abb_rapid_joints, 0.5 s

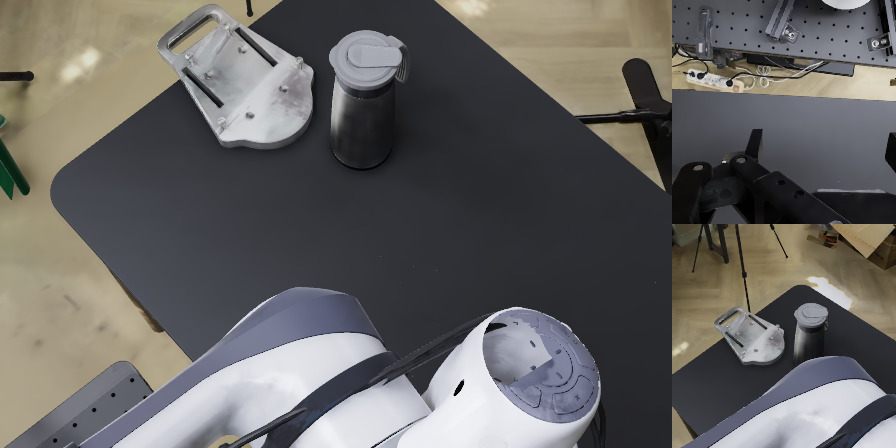R joints -4 -38 -5 -149 -6 96 -12, 268 -67 395, -25 -3 -97, -9 100 -1, 88. Camera 199 -67 1169, 25 29 -92, 76 -65 0
MoveAbsJ [-4.4,-38.5,-5.2,-148.9,-6.3,96.4,-12.1], vmax, fine, tool0;
g_MoveTo 88.2;

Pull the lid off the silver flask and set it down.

MoveAbsJ [-0.6,-28.4,1.7,-143.1,1.6,102.0,0.8], vmax, fine, tool0;
